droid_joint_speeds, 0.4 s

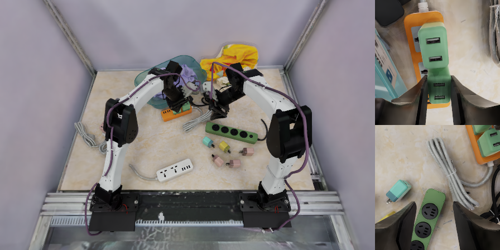R joints 16 109 92 -60 -46 -72, 351 -101 146, -6 74 -68, 100 7 -1, 51. L joints -27 135 121 -60 17 44, 433 54 70, 10 -38 -92, -96 -28 2, 26. Camera -112 -22 857, 49 3 -87, 0 -100 -3

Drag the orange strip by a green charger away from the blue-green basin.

[0.00, 0.00, 0.00, 0.00, 0.00, 0.00, 0.41, -0.01, -0.68, -0.98, 0.39, -0.05, -0.18, 1.00]
